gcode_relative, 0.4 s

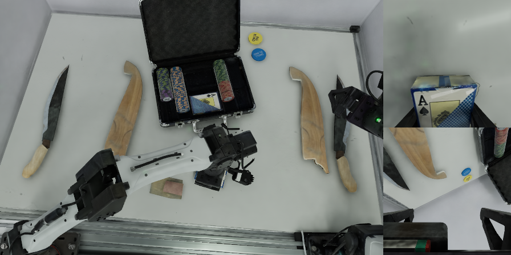R 321 -368 226, 74 15 -66, 20 88 43, 95. L 198 -50 23, 0 -1 -100, -96 28 -1, 62. Camera -5 7 851, 38 0 -92, 1 -100 0

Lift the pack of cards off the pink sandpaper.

T2 G91 G1 X0.4 Y1.4 Z0.7 A0.1 B-0.1 C0.0 S75.9
